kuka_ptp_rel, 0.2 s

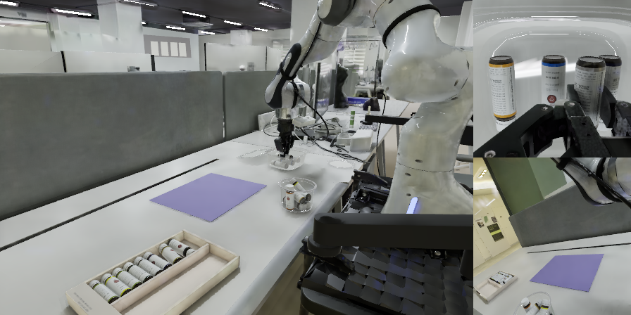R joints -40 44 0 -100 2 143 -34, 502 -420 48, -2 1 -100, 15 99 1, 24. Camera 20 758 417, 50 -82 -28, -85 -52 0

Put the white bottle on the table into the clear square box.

PTP_REL {A1 0.01, A2 -0.01, A3 0.00, A4 -0.05, A5 0.00, A6 0.09, A7 0.01}
GRIP(0.0)
